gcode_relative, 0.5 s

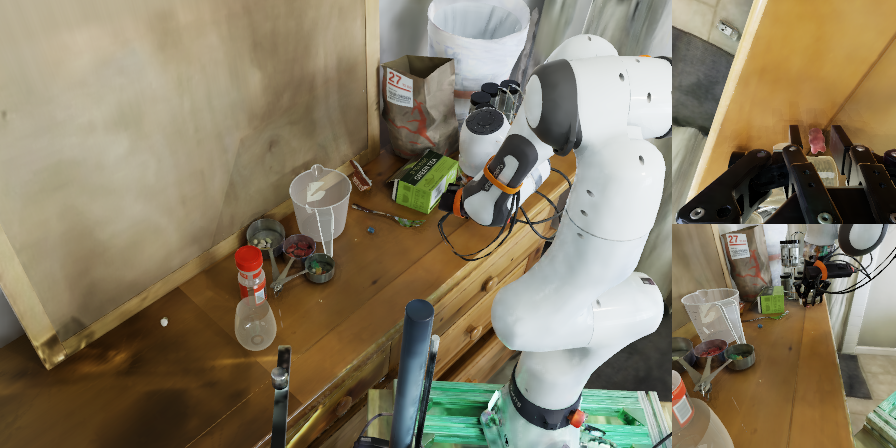R 466 70 21, 28 -10 -95, 33 94 -1, 29. Camera -651 330 1091, 71 3 -71, 5 -100 0

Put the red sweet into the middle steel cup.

G91 G1 X0.0 Y0.0 Z0.5 A0.0 B0.0 C0.0 S28.3
